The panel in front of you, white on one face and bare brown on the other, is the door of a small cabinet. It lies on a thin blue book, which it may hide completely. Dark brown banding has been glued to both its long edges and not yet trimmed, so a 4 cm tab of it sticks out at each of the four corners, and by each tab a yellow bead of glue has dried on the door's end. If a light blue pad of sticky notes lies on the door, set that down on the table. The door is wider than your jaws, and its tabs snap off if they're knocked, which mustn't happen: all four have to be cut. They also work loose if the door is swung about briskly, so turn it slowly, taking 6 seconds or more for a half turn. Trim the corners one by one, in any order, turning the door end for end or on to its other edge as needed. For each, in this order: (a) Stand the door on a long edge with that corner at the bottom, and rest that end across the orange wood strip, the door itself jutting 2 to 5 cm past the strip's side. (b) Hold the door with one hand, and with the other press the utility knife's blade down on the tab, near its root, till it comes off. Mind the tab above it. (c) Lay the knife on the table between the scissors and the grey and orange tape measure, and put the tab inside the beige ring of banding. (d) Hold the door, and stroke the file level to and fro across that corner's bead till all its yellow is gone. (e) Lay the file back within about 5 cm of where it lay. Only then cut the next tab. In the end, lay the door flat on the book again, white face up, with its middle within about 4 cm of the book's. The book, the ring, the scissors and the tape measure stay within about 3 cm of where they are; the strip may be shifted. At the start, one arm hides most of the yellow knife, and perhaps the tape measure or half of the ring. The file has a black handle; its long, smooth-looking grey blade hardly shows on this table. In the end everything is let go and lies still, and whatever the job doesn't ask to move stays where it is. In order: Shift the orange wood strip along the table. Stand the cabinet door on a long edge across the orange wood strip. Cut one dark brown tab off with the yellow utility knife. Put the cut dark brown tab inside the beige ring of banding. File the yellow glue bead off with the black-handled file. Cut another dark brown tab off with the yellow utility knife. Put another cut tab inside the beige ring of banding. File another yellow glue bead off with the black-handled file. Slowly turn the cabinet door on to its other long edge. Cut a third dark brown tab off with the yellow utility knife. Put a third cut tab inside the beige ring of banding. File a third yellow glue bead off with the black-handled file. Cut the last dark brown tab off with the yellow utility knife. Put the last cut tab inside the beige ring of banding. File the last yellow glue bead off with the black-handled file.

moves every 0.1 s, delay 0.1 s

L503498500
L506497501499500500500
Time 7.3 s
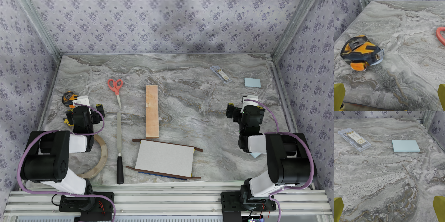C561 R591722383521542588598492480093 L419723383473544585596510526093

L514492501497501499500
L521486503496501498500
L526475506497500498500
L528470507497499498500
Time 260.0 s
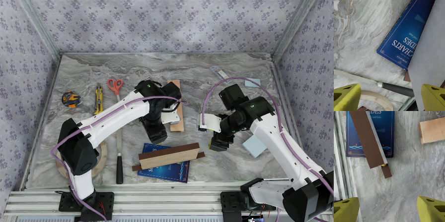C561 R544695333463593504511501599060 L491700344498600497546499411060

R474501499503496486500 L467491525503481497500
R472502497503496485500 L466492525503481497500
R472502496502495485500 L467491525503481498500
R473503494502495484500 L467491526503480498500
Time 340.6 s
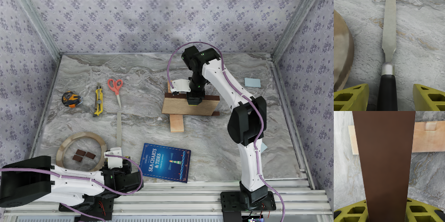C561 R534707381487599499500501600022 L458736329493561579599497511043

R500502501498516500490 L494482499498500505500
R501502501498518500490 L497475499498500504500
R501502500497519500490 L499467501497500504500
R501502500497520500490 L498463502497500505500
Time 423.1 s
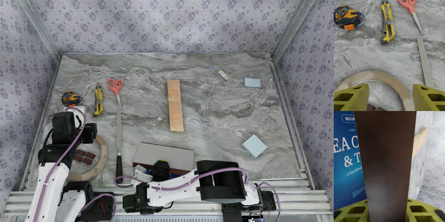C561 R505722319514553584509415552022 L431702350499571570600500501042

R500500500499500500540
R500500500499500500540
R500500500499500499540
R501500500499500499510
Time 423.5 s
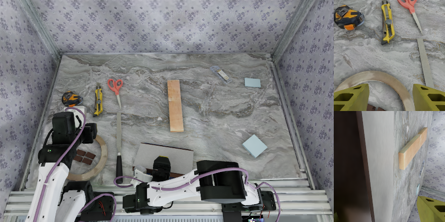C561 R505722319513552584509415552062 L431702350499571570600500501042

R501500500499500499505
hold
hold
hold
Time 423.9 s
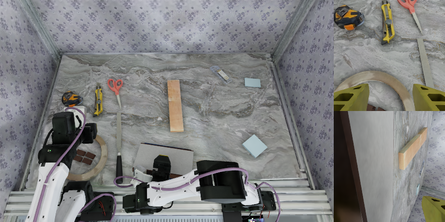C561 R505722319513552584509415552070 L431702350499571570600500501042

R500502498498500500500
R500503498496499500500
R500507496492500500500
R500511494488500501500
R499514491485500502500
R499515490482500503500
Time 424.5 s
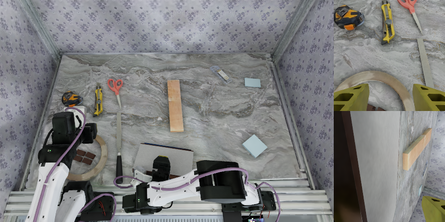C561 R505725318513556582508417556070 L431702350499571570600500501042

R499512488482500504500
R498509487483500504500
R496503483487500505500
R495500481490500505500
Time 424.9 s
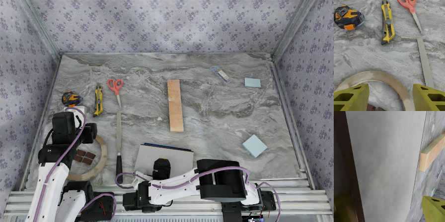C561 R505730316514566574508425566070 L431702350499571570600500501042

R494498479493500504500
R493496477495500504500
R493494475496501504500
R494493476497501503500
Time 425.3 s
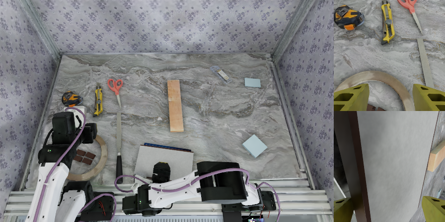C561 R504731311512569571509428569070 L431702350499571570600500501042

R497485479498502502500
R500479481
R502468484499502498500
R503460486501502498500
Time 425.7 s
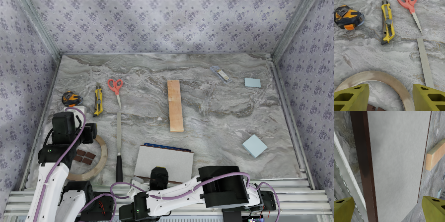C561 R501725306510569572512428568070 L431702350499571570600500501042

R510458490501502497500
R518459494501502497500
R531462503500502498500
R538462508498501500500
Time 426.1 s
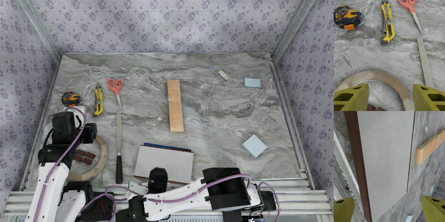C561 R503716304512567573510426567070 L431702350499571570600500501042

R539467510497501501500
R541474512496500500500
R542482514495500498500
R544485515495500497500
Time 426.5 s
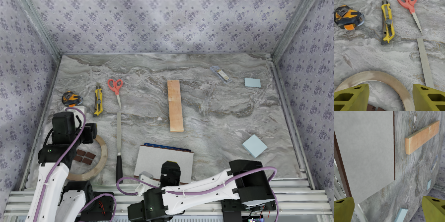C561 R513707307510569572513427567070 L431702350499571570600500501042

R532488510495500498500
R528490507494499499500
R527493505494499498500
R528494505494499498500
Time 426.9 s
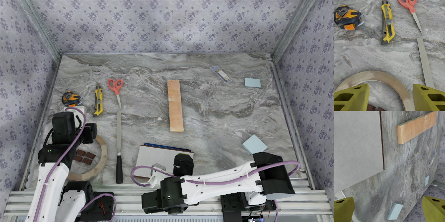C561 R523703311511569571513428568070 L431702350499571570600500501042

R524494504494499499500
R521495502494499499500
R518498501494499498500
R516499500494500498500
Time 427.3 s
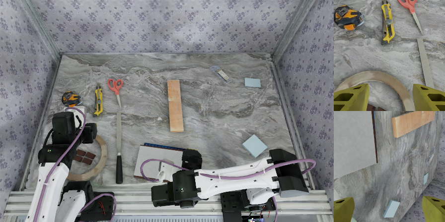C561 R529700314509570570513429569070 L431702350499571570600500501042

R516500499494500498500
R516500499494500498500
R517500499494500498500
R516500499494500498500
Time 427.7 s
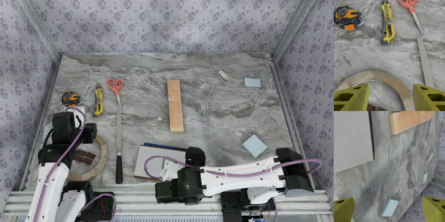C561 R531699315510571570513429570070 L431702350499571570600500501042

R513501497494500498500
R510502496494499498500
R508503495494499499500
R508503495494500499500
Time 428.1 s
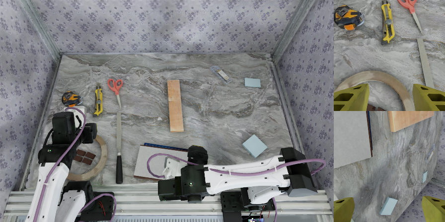C561 R533698316510571570513430570070 L431702350499571570600500501042

R507503495495500499500
R507503496495500499500
R506502497496500499500
R505501497497500499500
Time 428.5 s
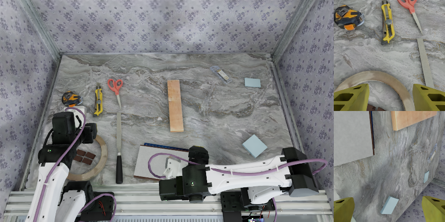C561 R534699315510573568512431572070 L431702350499571570600500501042

R502501498
hold
hold
hold
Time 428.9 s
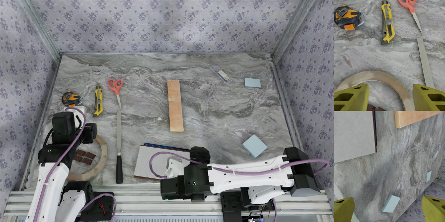C561 R535699314511574566512433573070 L431702350499571570600500501042

hold
hold
hold
hold
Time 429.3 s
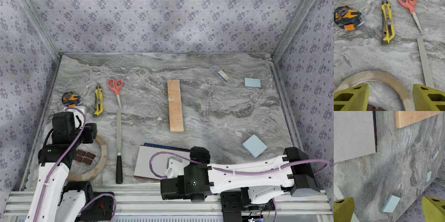C561 R535699314511574566512433573070 L431702350499571570600500501042

hold
hold
hold
hold
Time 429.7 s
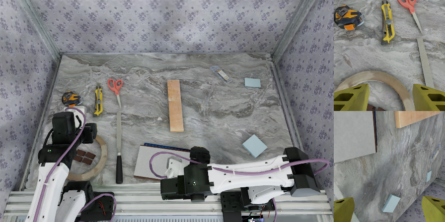C561 R535699314511574566512433573070 L431702350499571570600500501042

hold
hold
hold
hold
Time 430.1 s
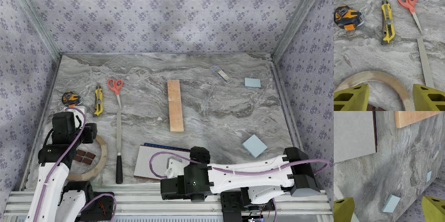C561 R535699314511574566512433573070 L431702350499571570600500501042

done
